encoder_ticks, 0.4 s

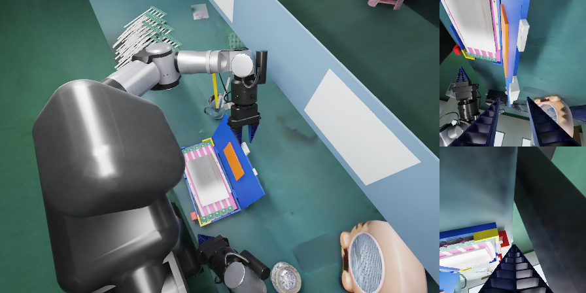R joints 5 -59 30 -122 -84 64 27, 91 -124 74, -26 59 -77, -96 -6 27, 0. L joints -64 50 -40 -78 104 89 -40, 390 80 242, -21 -51 -84, 97 -3 -23, 42. Camera 142 -192 969, 19 37 -91, 89 -46 0
2106,1373,2384,655,1095,2779,2358,0,1316,2614,1594,1158,3226,3058,1590,42

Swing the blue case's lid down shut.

2106,1373,2384,655,1095,2779,2358,0,1362,2630,1584,1049,3205,3021,1572,42
